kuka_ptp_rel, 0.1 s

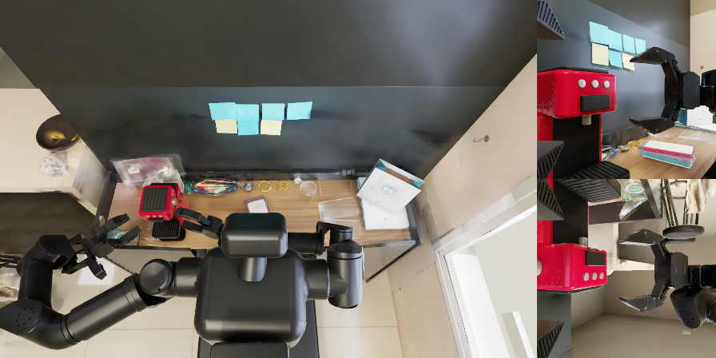R joints -34 -20 85 -116 59 15 10, 261 292 237, 29 96 0, 0 0 100, 108. L joints 80 59 66 -91 -65 -68 60, 246 420 238, 64 -77 0, 0 1 -100, 108. Camera -170 -33 1296, 48 -1 -88, 0 -100 1

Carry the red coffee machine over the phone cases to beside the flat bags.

R: PTP_REL {A1 -0.25, A2 0.89, A3 -0.05, A4 0.92, A5 -0.16, A6 -0.05, A7 0.06}
R: GRIP(107.7)
L: PTP_REL {A1 -0.01, A2 0.19, A3 -0.21, A4 -0.42, A5 1.16, A6 0.45, A7 -1.21}
